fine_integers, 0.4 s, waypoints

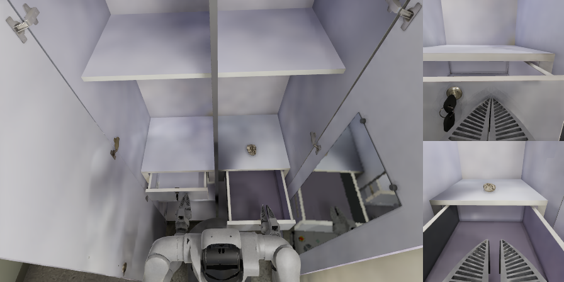R 289 -280 27, 92 2 -38, 2 -100 0, 17. L 409 214 -66, 98 -5 -20, -5 -100 0, 0. Camera -144 10 1375, 57 2 -82, -1 -100 -3
28931,-27986,2712,-26079,-253,-17381,1656,40890,21400,-6575,24101,-546,19674,0

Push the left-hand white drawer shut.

17871,-29438,813,-25649,-164,-18095,0,49434,21502,-6379,24082,-575,19727,0
